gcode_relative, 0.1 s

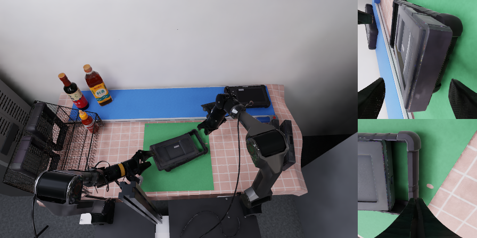R 301 -153 100, -10 25 -96, 38 -88 -27, 0. L 189 109 89, 47 -75 -47, -33 34 -88, 65. Camera -140 -20 965, 51 -1 -86, -5 -100 -2

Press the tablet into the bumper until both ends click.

T2 G91 G1 X-0.1 Y0.8 Z-2.4 A0.3 B2.3 C3.1 S23.9
